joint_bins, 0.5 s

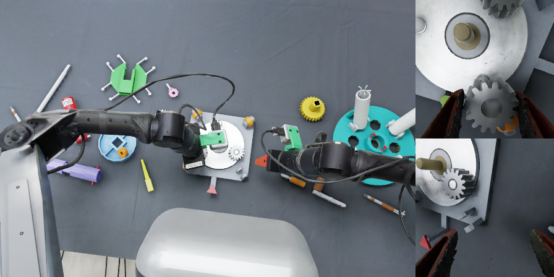R joints 20 135 -52 -28 -61 83, 361 -114 92, 12 44 -89, 7 -90 -43, 61. L joints -21 152 -65 25 74 -14, 380 69 66, 6 -25 -97, -96 -27 1, 42. Camera 159 23 1027, 26 3 -96, 10 -99 0

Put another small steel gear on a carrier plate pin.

119 106 142 110 144 103 188 128 128 128 128 128 128 84
